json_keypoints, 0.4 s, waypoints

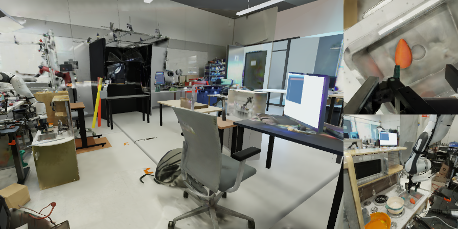R 558 -153 63, -2 0 -100, 44 90 -1, 65. Camera 920 -2489 691, 47 86 -22, 88 -48 0
{"arm": {"points": [561.1, -152.1, 183.0, 539.8, -190.7, 63.6, 576.7, -114.4, 62.4]}}

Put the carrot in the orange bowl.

{"arm": {"points": [565.5, -178.9, 154.9, 545.1, -218.5, 35.7, 578.3, -140.5, 34.3]}}
